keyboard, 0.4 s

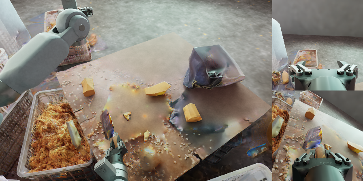R -89 755 360, -12 48 87, 80 -47 37, 27. L -262 383 788, -23 29 93, 97 0 24, 93. Camera 866, 0 76 65, 100 0 0

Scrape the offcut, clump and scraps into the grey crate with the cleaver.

R> d47 r3 s13 e9 j1 x27
